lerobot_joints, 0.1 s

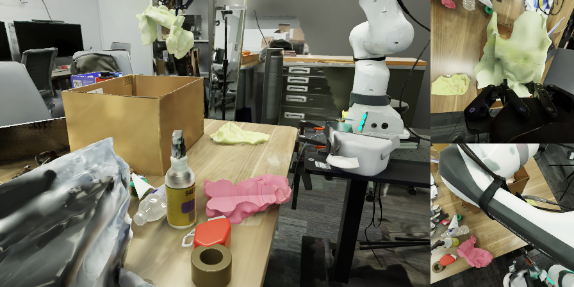R joints 24 13 -3 -89 -4 122 98, 675 239 506, 32 7 -94, 92 22 33, 39. Camera 204 1222 456, 28 -89 -35, -95 -30 0
{"j1.pos": 23.9, "j2.pos": 13.5, "j3.pos": -3.4, "j4.pos": -88.9, "j5.pos": -4.1, "j6.pos": 121.7, "j7.pos": 97.8, "grip.pos": 47}

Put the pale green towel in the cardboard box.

{"j1.pos": 24.0, "j2.pos": 24.8, "j3.pos": -5.0, "j4.pos": -67.5, "j5.pos": -5.8, "j6.pos": 112.2, "j7.pos": 107.4, "grip.pos": 0}
